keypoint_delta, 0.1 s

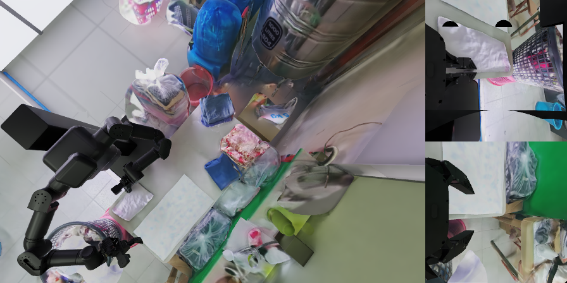R -499 1293 -588, 33 86 -39, -67 -8 -74, 107. L -634 1404 -220, -30 81 -50, -75 12 64, 9. Camera 1438, 1 99 11, 100 -1 0

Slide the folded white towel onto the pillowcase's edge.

R500500500500500500500500500 L497504478507499496492500507
